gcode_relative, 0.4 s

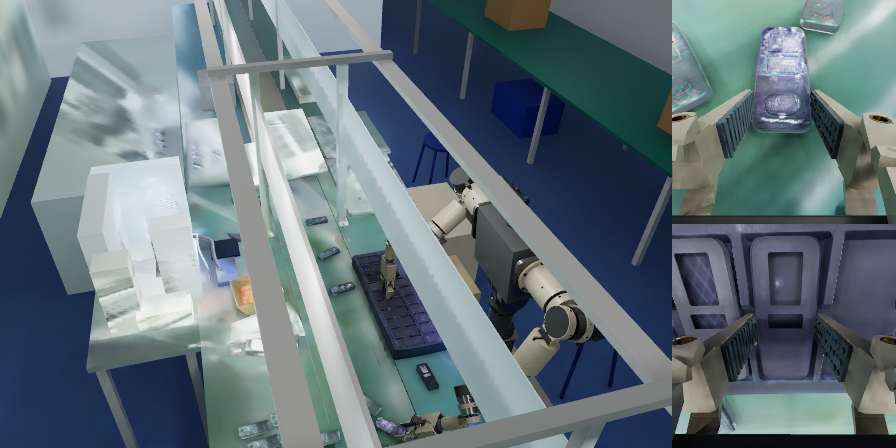R 414 -240 44, 4 4 -100, -2 100 4, 46. L 561 402 6, 54 -46 -71, -65 -76 0, 45. Camera 1052 1438 1777, -19 -77 -60, -97 24 0

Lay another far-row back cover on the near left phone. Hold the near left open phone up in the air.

T1 G91 G1 X-2.0 Y-0.2 Z10.6 A0.0 B0.0 C0.0 S33.2
T2 G91 G1 X-0.9 Y0.0 Z8.8 A0.0 B0.1 C-0.1 S32.6
